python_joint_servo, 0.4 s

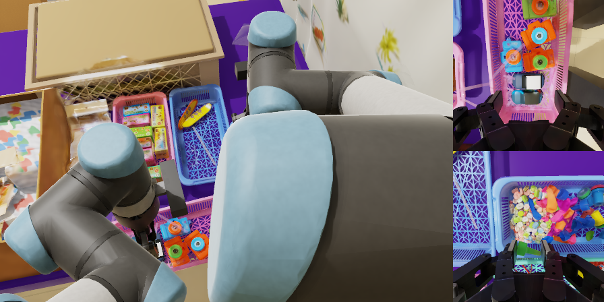R joints -187 -80 120 -128 -91 -12, 481 -128 90, -3 -1 -100, 9 -100 1, 32. L joints -223 -112 146 -124 -90 36, 285 117 97, 0 0 -100, -98 -18 0, 69. Camera -2 -3 806, 54 -5 -84, -10 -99 0
right.servo_j([-3.270, -1.400, 2.087, -2.228, -1.582, -0.216])
right.gripper.move(0.032)
left.servo_j([-3.890, -1.957, 2.550, -2.165, -1.573, 0.637])
left.gripper.move(0.069)

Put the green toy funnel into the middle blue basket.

right.servo_j([-3.019, -1.343, 2.051, -2.275, -1.569, 0.035])
right.gripper.move(0.017)
